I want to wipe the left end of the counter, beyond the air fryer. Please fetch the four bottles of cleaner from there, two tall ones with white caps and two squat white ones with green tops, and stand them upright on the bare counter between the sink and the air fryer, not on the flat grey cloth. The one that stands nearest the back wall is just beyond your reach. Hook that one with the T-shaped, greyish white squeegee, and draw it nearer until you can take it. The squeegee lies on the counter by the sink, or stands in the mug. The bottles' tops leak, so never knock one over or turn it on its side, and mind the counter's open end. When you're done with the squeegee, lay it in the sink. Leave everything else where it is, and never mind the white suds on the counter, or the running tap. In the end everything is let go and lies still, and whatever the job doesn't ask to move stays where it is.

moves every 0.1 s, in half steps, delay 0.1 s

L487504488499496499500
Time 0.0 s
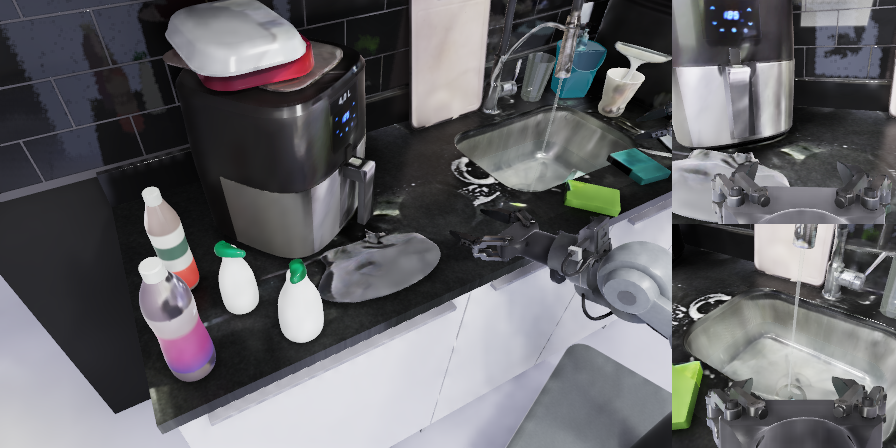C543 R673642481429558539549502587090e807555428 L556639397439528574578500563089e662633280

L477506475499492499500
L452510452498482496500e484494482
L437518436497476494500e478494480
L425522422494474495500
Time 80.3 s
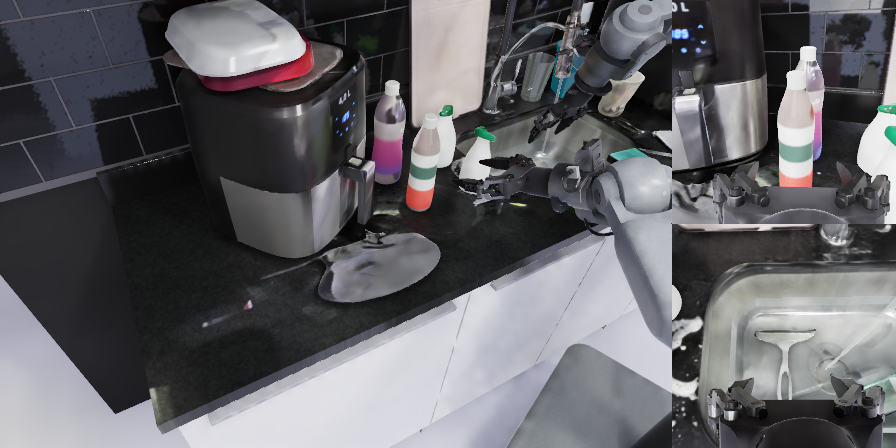C543 R623650483483593532589501545088e721555474 L560629421436534569574501568088e605615284

hold
hold
hold
hold
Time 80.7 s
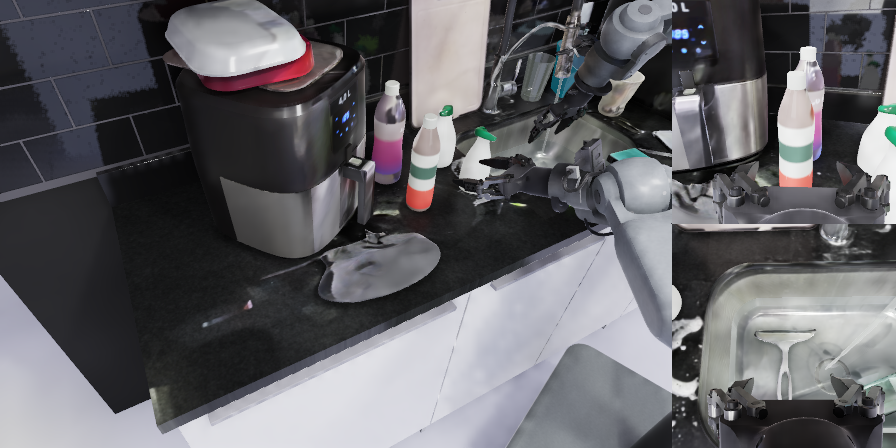C543 R623650483483593532589501545088e721555474 L560629421436534569574501568088e605615284

hold
hold
hold
hold
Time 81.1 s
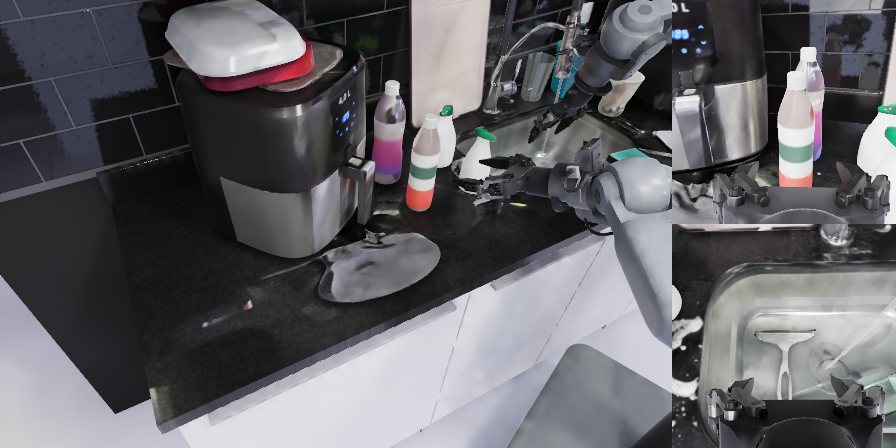C543 R623650483483593532589501545088e721555474 L560629422436534569574501568088e605615284

hold
hold
hold
hold
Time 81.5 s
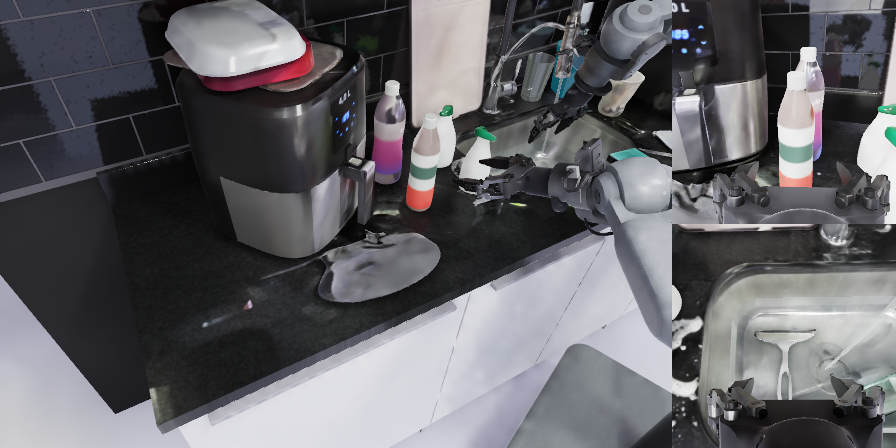C543 R623650483483593532589501545088e721555474 L560629422436534569574501568088e605615284

done
